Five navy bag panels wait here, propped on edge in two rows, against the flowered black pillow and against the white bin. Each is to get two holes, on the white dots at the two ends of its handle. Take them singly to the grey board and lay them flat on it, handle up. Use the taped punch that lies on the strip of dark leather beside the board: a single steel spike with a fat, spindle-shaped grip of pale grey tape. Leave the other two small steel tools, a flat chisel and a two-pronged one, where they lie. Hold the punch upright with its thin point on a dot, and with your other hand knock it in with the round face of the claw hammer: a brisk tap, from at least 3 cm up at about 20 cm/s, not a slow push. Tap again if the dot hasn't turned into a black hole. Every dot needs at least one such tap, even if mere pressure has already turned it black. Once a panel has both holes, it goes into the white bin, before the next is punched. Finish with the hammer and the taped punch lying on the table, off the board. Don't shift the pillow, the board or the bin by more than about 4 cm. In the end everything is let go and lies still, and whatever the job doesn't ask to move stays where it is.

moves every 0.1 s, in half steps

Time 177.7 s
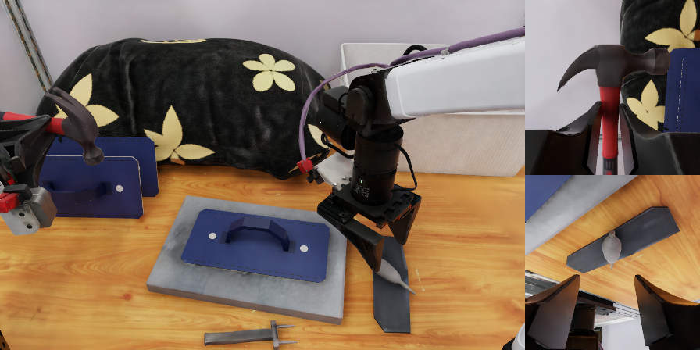C541 R544623345505600494573500568065 L426579367570501572501600498022

R515508485493500495500
R515508485493498495500
R512504488495498497500
R507502493
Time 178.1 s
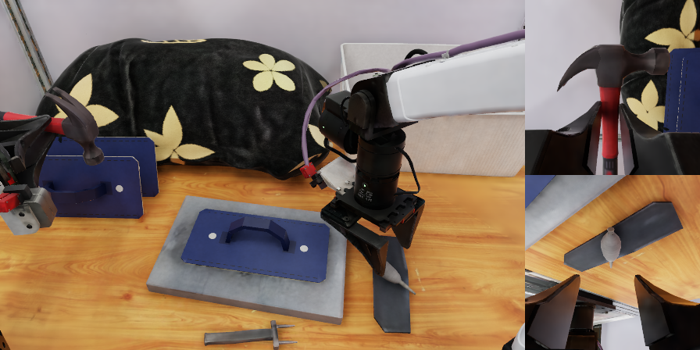C541 R545624343506600493573500569065 L426579367570501572501600498022

R504500497
hold
hold
R500504502502502502500
R500508502505502505500
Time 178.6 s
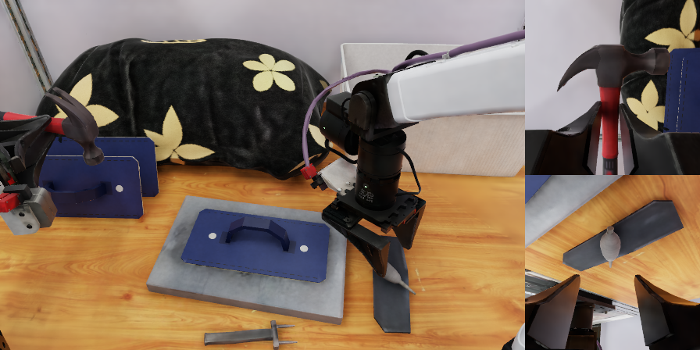C541 R546625343507599492572501569065 L426579367570501572501600498022

R501522506510502510500
R500532510515502514500
R492530514515500514500
R487530519512500512500
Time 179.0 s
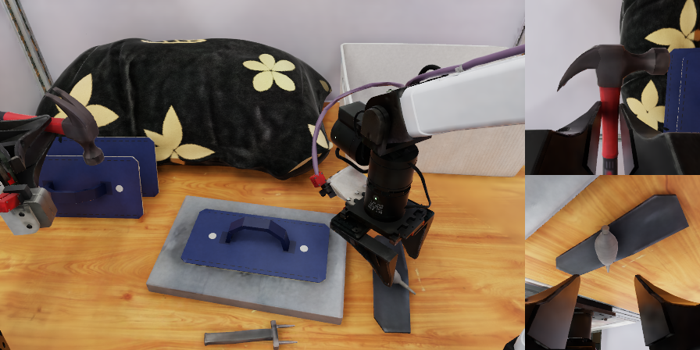C541 R548629342505600495573500568065 L426579367570501572501600498022

R481526520510498510500
R483526515508500509500
R486526511506500509500
R485526509503500507500
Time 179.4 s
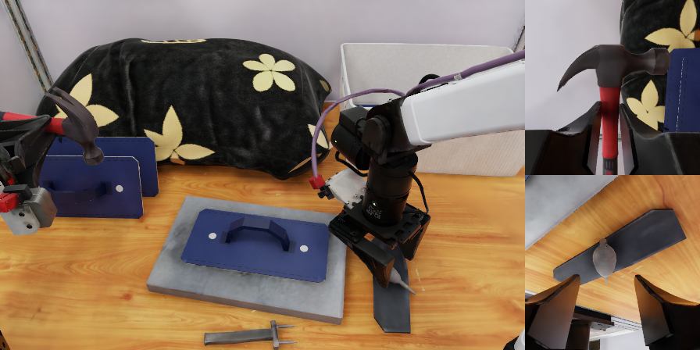C541 R548632343503600499573498568065 L426579367570501572501600498022

R485526507503500507500
R485526507501500506500
R487526505501500506500
R487520505
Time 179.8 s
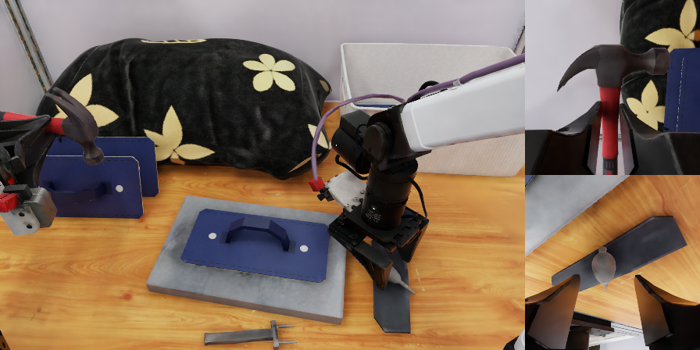C541 R547633344502600501573498568065 L426579367570501572501600498022

R486518503
R488514502
R488514500
R488514500
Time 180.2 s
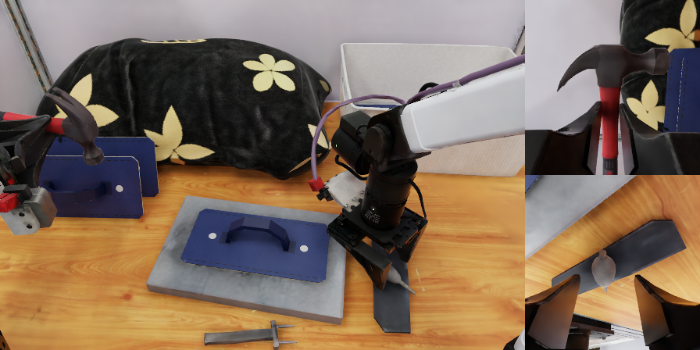C541 R547634344501600502573498568065 L426579367570501572501600498022

R489514498
R493510497
R496504499
hold
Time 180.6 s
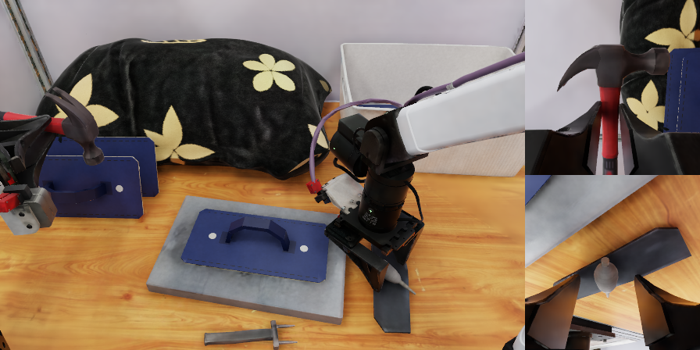C541 R546635344500600501573500568065 L426579367570501572501600498022

hold
hold
hold
R500500500500500500460
R500500500500500500460
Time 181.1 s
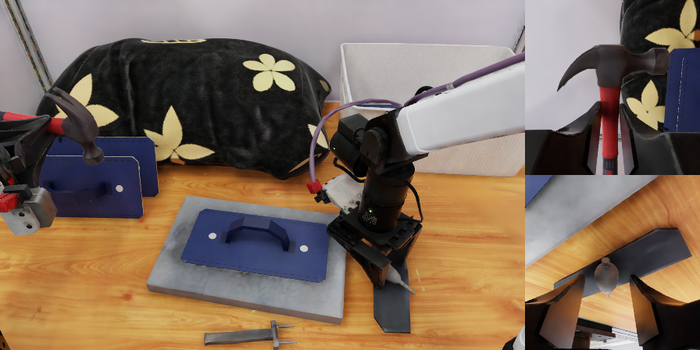C541 R546636344500600501573500568041 L426579367570501572501600498022

R502500500500500500460
R500500500500500500472
R500500500500500500476
R500500498500500500477
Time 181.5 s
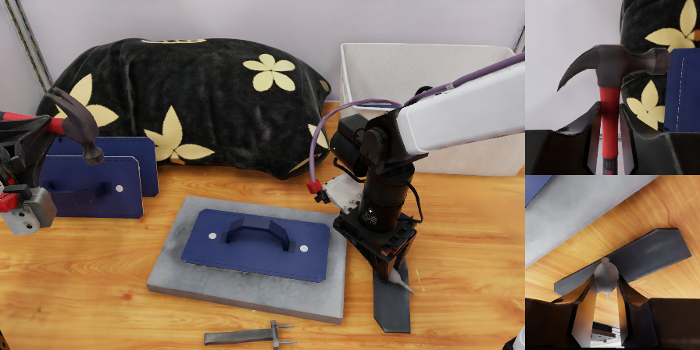C541 R546636344500600501573500568023 L426579367570501572501600498022

R500500500500500500477
hold
R500488500503498504490 L506498501
R500476500506498509490 L514498499
R498448500512492520490 L530498498500502500490
R496418501520488531490 L544496496500504498490
R499422504519490527490 L534500498
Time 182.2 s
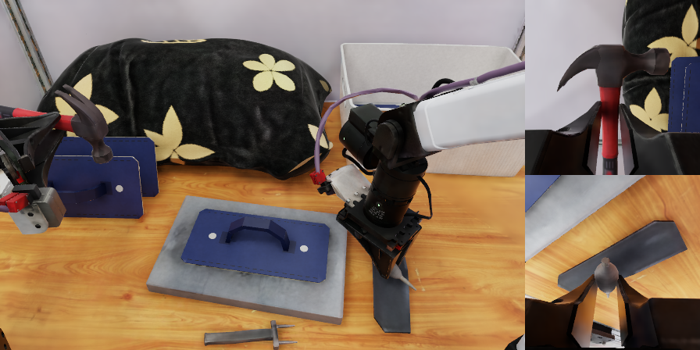C541 R545630345491599506572502569023 L431577367572500569500600500022

R494424501520486531490 L538504497496500499490
R489434496516482534490 L543510500493498497490
R481444495519480539490 L555510500493498497490
R471446499525478544490 L565508498496502499490
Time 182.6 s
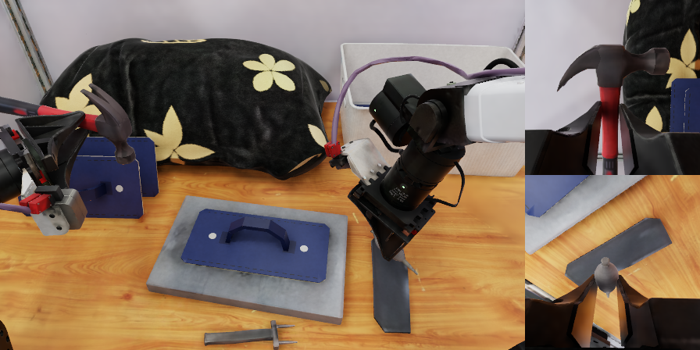C541 R544621345475596515568507573023 L440577365576500565500600500022

R460456503529476547490 L559508499496498499490
R452462513532476551490 L551506503496494499490
R447464522536476552490 L552502505498494500490
R444458529539476554490 L552496505500494500490
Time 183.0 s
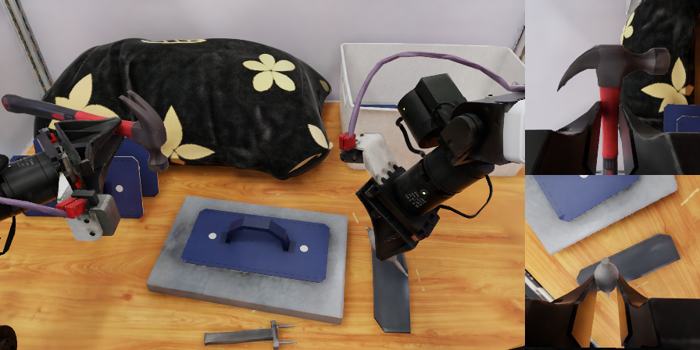C541 R540618343454586521560513579023 L452579364579503561500600496022

R443454533541476555490 L552490507504494499490
R441448533543476555490 L554484508506494499490
R441446533545476555490 L555476510508494499490
R441442531547476556490 L555460510514494497490
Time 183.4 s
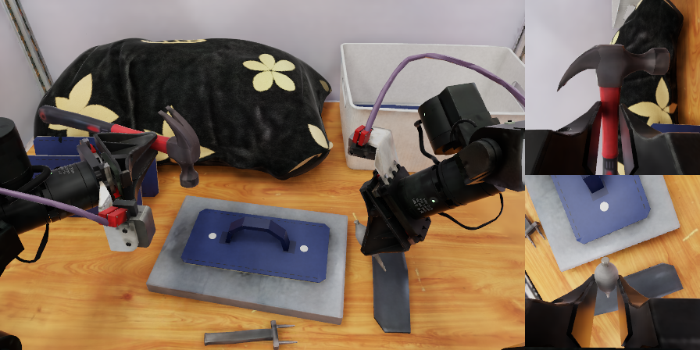C541 R534616345434571526551516584023 L463585362581510558496599488022

R441440533547476556490 L555444510519494494490
R443436533547476558490 L557426512524496489490
R443432533549476558490 L559412513528496487490
R445428531549478558490 L561404513528498485490
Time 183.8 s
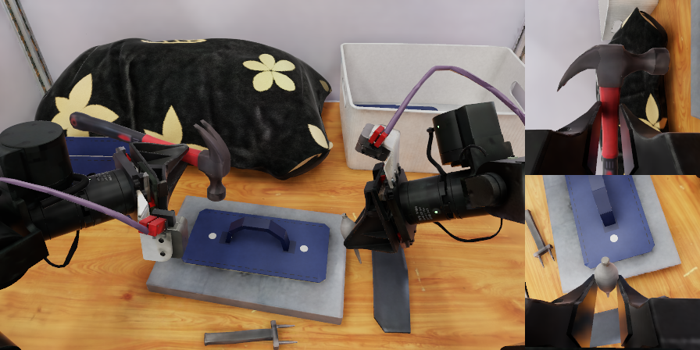C541 R528614347418549530541514590023 L474588361582516555491598485022

R444428529549478556490 L563404513529498482490
R447426530547478556490 L565406510529498480490
R447442530541480547490 L565418508527496481490
R452454527538484538490 L558424507527496479490
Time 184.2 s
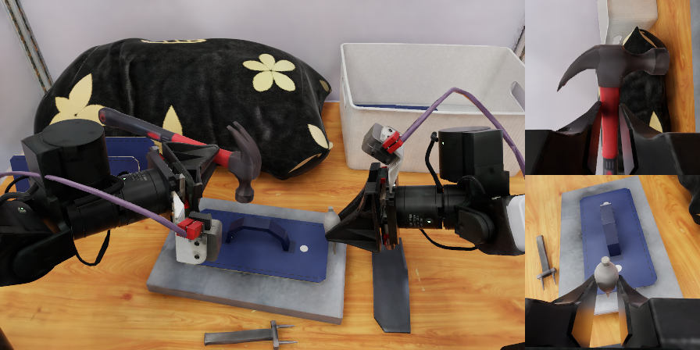C541 R521613349408526529533512594023 L484589360583517553488598487022

R460456524534488528490 L543420510526494477490
R463460521532492520490 L531416513526492475490
R469466518527494515490 L525410514526492475490
R472478515522496510490 L527408511525494473490
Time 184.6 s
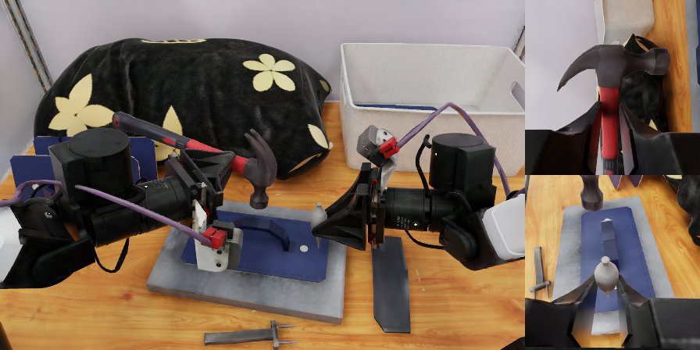C541 R517613351405517527529508595023 L489591360583518554487598488022

R478484514518498509490 L526412509523496473490
R482488513516500507490 L522416508524496475490
R486486515515502505490 L518416509522496476490
R486486515515502503490 L518416509522496476490
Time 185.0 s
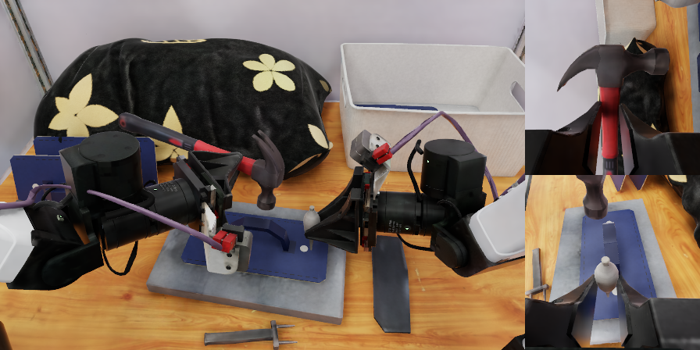C541 R515614352405515526527507596023 L491591359582517554487599489022

R486488515515502503490 L520416508522496476490
R486492515513502504490 L521418506522498476490
R490492514511502504490 L518418507520498476490
R494484513511502504490 L514416508520498476490
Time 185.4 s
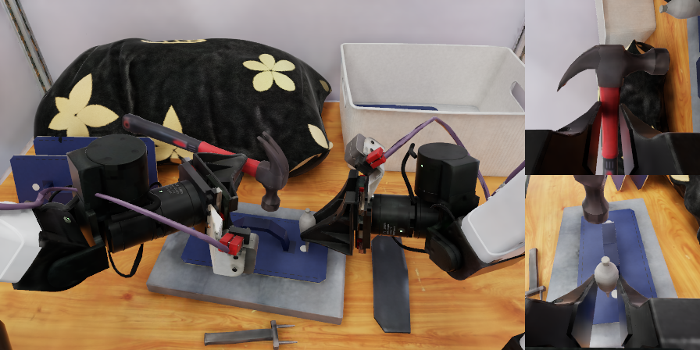C541 R513616352405515526527506596023 L492592359582517554487599489022

R496478513513502504490 L510414510520498476490
R496478511513502504490 L510414508520498476490
R496478511511502504490 L512416508520498476490
R496480511511502504490 L510416508520498476490
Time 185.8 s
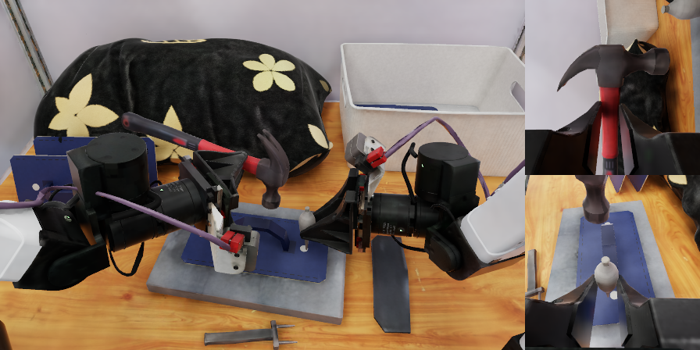C541 R513615353405514526527505596023 L493590359582515555488599490022

R496482509509502502490 L509420506520498476490
R497488507506502501490 L505434505517500481490
R499492504 L502456502512500486490
R499492504 L500476500506500491490
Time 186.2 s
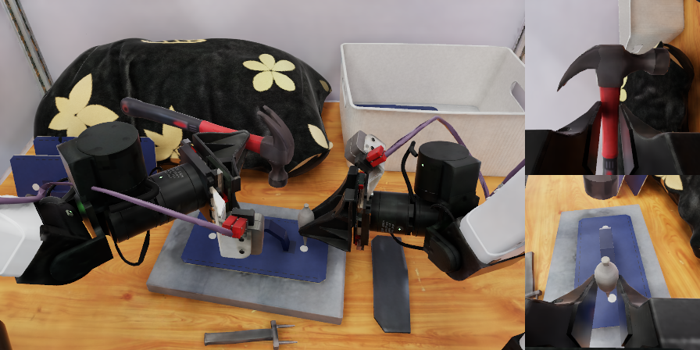C541 R513614353405513527528503596023 L494582360583505556496600496022

R501492504 L500488500503500495490
R500492502 L500496500
R500492502
R500496502 L500506500
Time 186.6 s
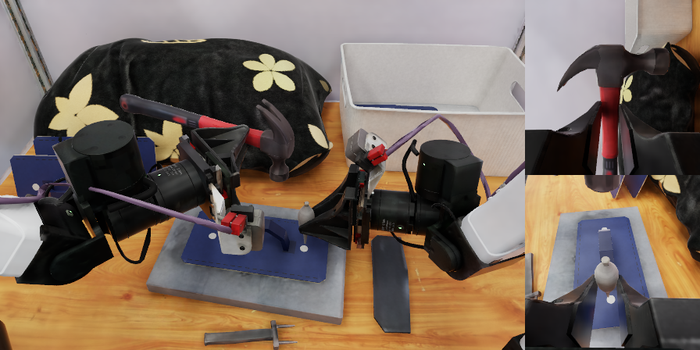C541 R513613353405512528528502596023 L494580360583502556499600498022

L500506500
L500506500
L500506500
R500506500 L506506499
R500510500 L512506498
R500516500 L526508495
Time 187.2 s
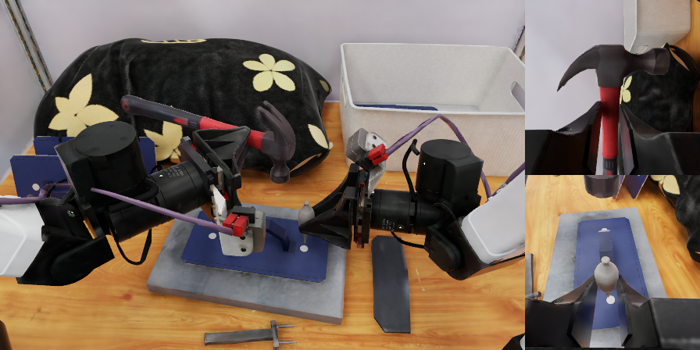C541 R513613353405512528528502596023 L495581360583503556498600498022

R502522500 L536506495
R502524500 L532500498
R502522498 L526494499
R501518496 L519488503503496495490
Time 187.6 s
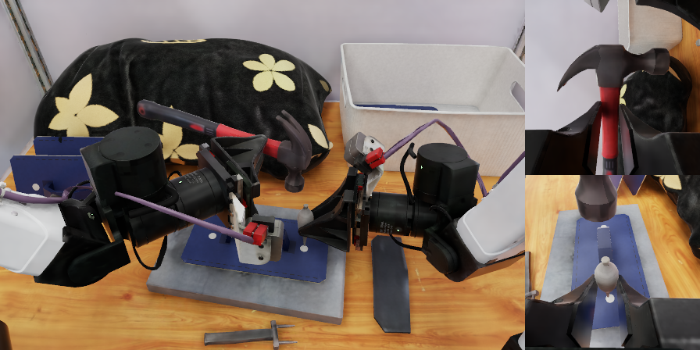C541 R513615354405512528528502596023 L500583359584505555496600497022

R501518496 L519488503503496495490
R501520494 L518490501
R502520491 L516492501
R502520491 L514492501
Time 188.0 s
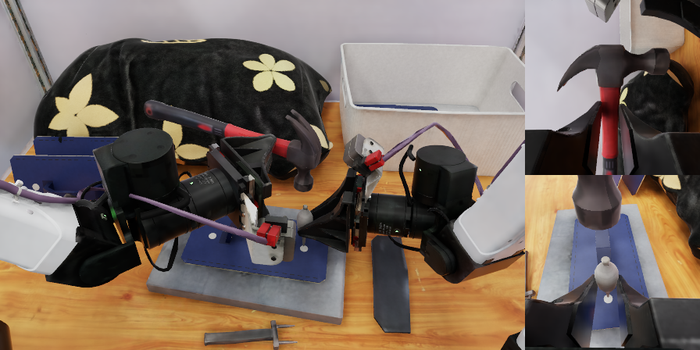C541 R512616354405512528528501596023 L503583359583504555496600497022

R502520491 L516492501
R502520489 L511492502
R502520489 L506492501
R504516489 L502492502
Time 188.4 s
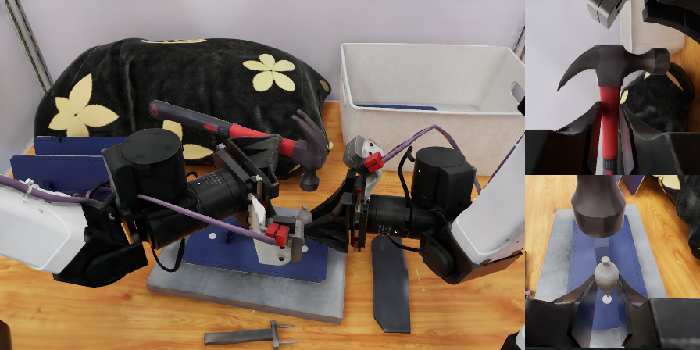C541 R512616355405512528528501596023 L505583359583504555497600497022

R504516487 L500492502
R504516487 L500492502
R504516487 L502494500
R502514489 L502494500
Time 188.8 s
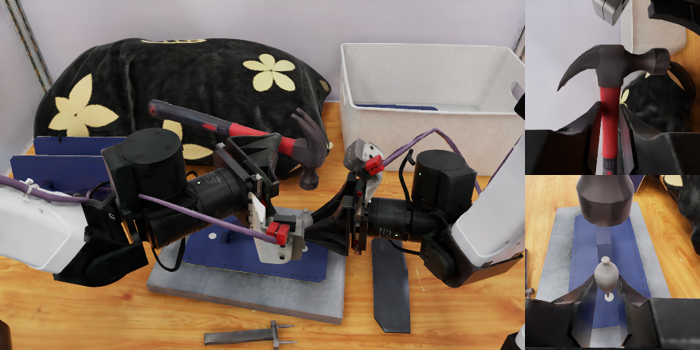C541 R513617354405512528528502596023 L505582359583504556497600498022

R501510494 L502496500
R499506496
R501506496
R501506496
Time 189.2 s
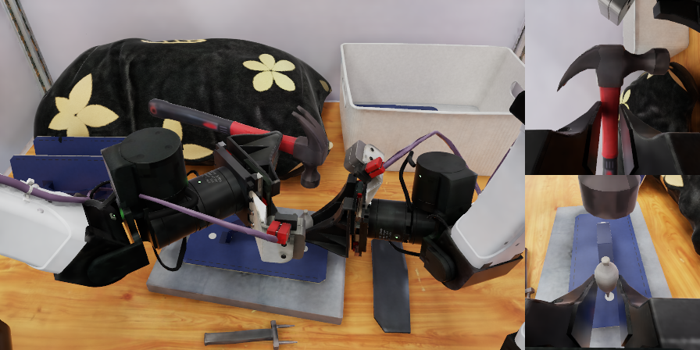C541 R513618354405511528528501596023 L505582359583503556498600498022

R501506496
R501506496
R499506496
R499506496
R499506496
R502506498
R502506498
R502506498
R500504498
R499506496
R500504498
R502504498
R502504498
R502504498
R500504498
R500504498 L499520496
R500504498 L499540492
R502504498 L499570492
R502504498 L494594489
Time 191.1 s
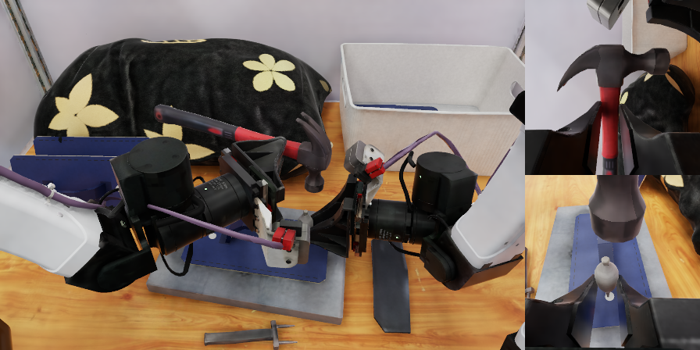C541 R513618353405511528528501596023 L507586359583502556498600499022

R500504498 L488608490
R500504498 L484546491
R500504498 L484476491
L482454489
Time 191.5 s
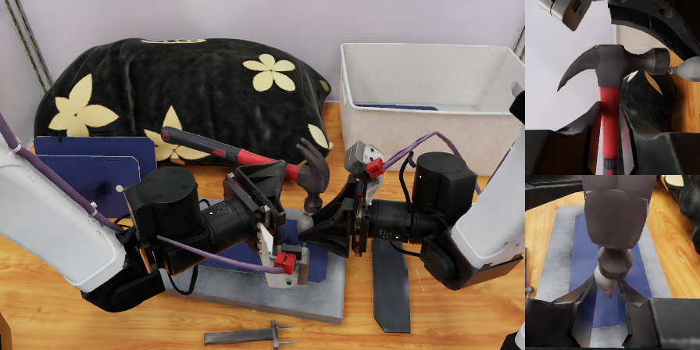C541 R513618353405512528528501596023 L507594359583503556498600499022

L484454491
R500484500 L488436492
R500466500 L495430497
R500466500 L495448497495500507490
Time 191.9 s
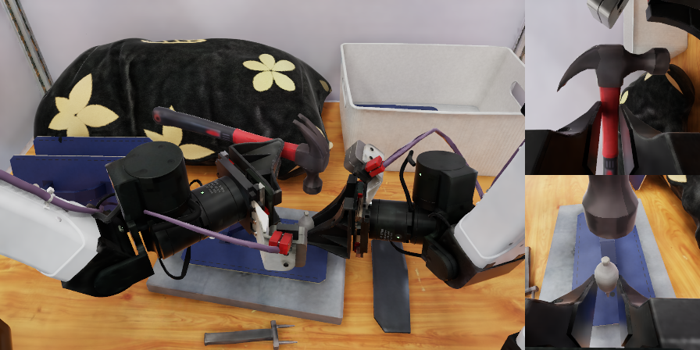C541 R513618352405514527528505596023 L506582358583500556500600500022

R499468504 L493468495497500505490
R496468513511500504490 L495502495495500507490
R497468517515500505490 L495526497492500512490
R495466517515500505490 L495524497494500511490
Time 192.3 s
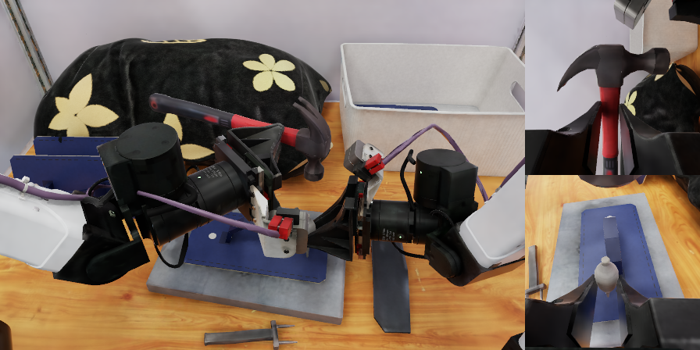C541 R513618351405516526528508596023 L506579358583500556500600500022

R495466517515500505490 L495516497495500507490
R495468517515500505490 L495506497
R495468517515500505490 L495498497
R495468517515500505490 L495492497
